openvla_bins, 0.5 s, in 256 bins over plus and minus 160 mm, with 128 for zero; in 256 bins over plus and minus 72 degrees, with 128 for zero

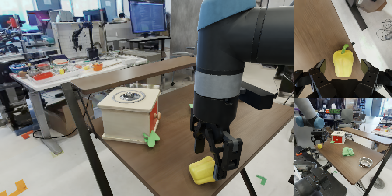R 128 130 387, 4 92 39, 22 37 -90, 72. Camera 322, -4 -92 -39

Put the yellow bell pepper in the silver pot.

128 136 131 128 128 128 177
